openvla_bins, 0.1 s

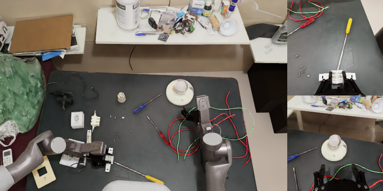R 213 53 1137, -12 -49 86, 99 -15 5, 70. L -151 271 1126, 69 37 62, -10 90 -42, 25. Camera 1198, 0 -42 -91

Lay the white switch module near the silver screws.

128 128 128 128 128 128 255 124 129 133 128 129 128 0
